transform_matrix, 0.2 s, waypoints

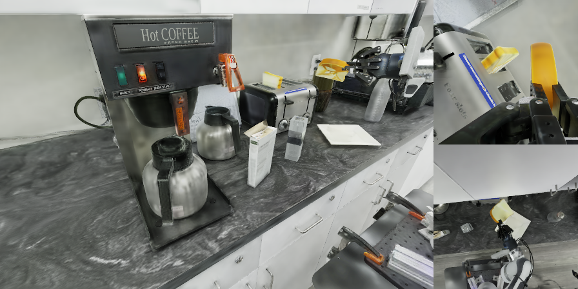R 476 -143 293, 93 35 -8, 27 -54 80, 11. Camera 49 634 426, 75 -43 -49, -51 -86 -3
matrix: -0.236 0.266 0.935 0.476 0.766 -0.542 0.347 -0.143 0.599 0.797 -0.076 0.293; gripper: 0.011

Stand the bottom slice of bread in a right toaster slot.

matrix: -0.154 0.235 0.960 0.526 0.641 -0.715 0.278 -0.154 0.752 0.658 -0.041 0.310; gripper: 0.000
